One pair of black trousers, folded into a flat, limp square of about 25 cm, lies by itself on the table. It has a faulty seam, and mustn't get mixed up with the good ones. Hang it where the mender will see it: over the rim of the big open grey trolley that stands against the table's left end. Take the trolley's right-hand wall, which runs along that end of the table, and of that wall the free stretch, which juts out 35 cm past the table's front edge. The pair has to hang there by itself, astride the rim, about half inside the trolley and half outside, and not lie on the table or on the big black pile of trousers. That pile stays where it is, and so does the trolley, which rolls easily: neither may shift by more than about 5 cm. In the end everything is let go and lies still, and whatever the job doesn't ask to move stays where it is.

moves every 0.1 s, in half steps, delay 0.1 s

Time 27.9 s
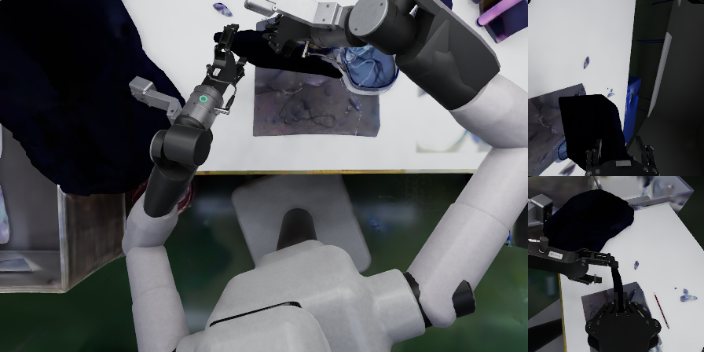C596 R488678304437574521531500595009e594655251 L474683301528556578496420560069e420690197

hold
hold
hold
hold
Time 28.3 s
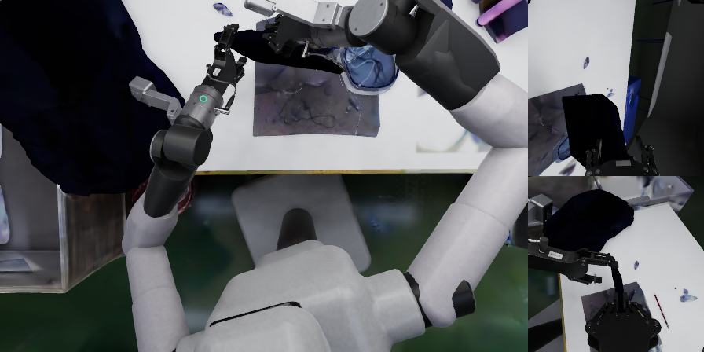C596 R488678304437574521531500595009e594655251 L474683301528556578496420560069e420690197

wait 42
L504506509500502498500
L510510520501504496500
L517518530500504492500
L520522536498506491500
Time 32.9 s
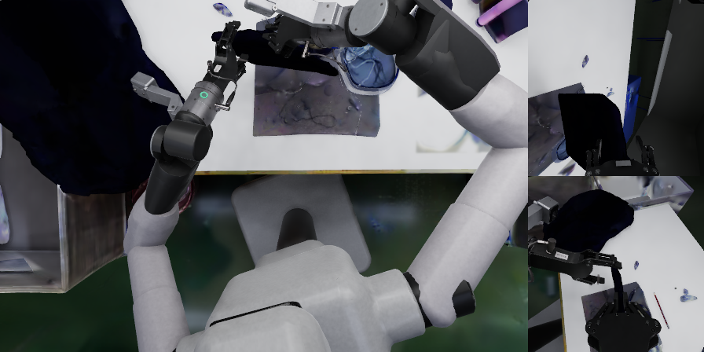C596 R488678304437574521531500595009e594655251 L476685304531555577495420559069e421690197

L521526539498506491500
L519522540498506491500
L516516532497504493500
L512510525499502494500e527504509
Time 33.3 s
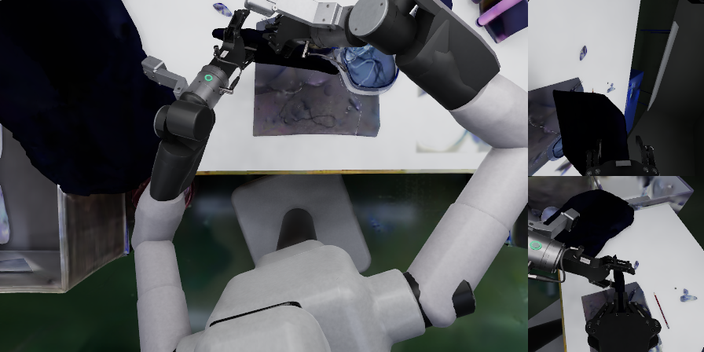C596 R488678304437574521531500595009e594655251 L479690311537555575493422562069e425691199

L508502514501502496460e520506504
L505500505500502498460
L502496502500500500460
L502494502502500498461
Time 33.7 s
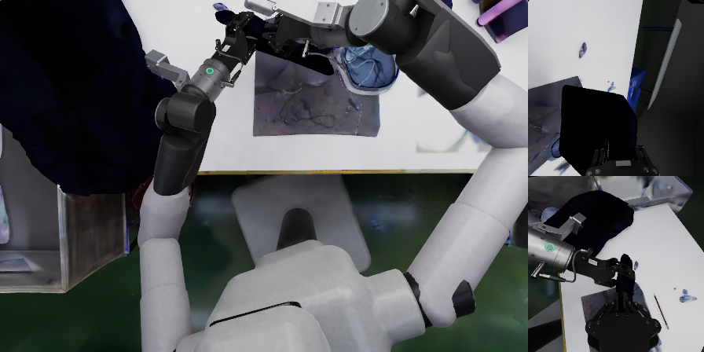C596 R488677304436574521531499595009e594655251 L480692312539555574493422562029e427691200

R500504498 L502492502502500498472
L502492502502500498486
L502494502502500500488
L502494502502500500488
